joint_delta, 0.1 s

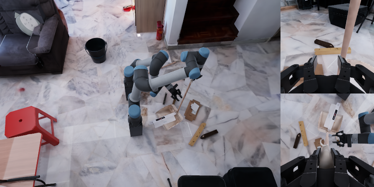R joints -184 -80 53 -60 -92 -218, 516 -161 826, -5 -3 -100, -56 83 0, 22. L joints -223 -45 129 -236 -97 4, 519 -85 360, 56 -68 -47, -77 -64 0, 45. Camera -50 -978 1971, 8 53 -84, 99 -14 0

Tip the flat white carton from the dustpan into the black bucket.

R500500500500500500478 L458485540422501491501
